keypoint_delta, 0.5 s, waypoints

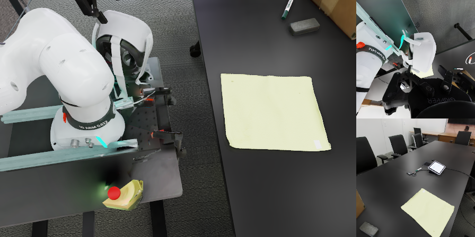R -182 585 639, 35 93 -13, 35 0 94, 82. Camera 955, 0 89 46, 100 -1 0

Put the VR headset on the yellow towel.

R533566491489500494504501488
